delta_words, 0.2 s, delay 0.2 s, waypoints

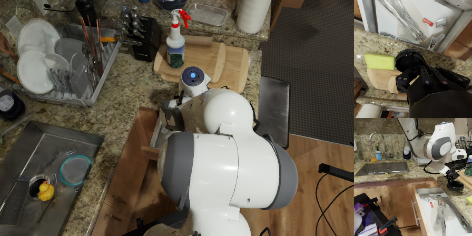R 42 852 570, 0 94 34, -100 2 -6, 9. Camera 1073, -1 87 50, 100 1 0

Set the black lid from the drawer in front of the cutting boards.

R left 4 down 39 away 51 tipaway 4 tipleft 1 close 9
